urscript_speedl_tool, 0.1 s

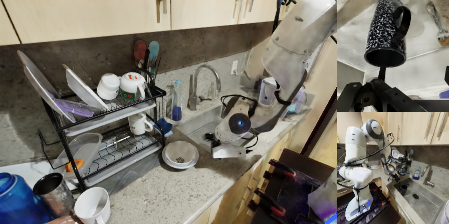R 239 572 661, 4 75 66, -100 4 1, 79. Camera 633, -1 52 86, 100 2 0

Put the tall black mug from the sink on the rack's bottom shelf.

speedl(in_tool([0.016, -0.026, 0.019, 0.08, 0.00, 0.12]), a=5)
rq_move(0)
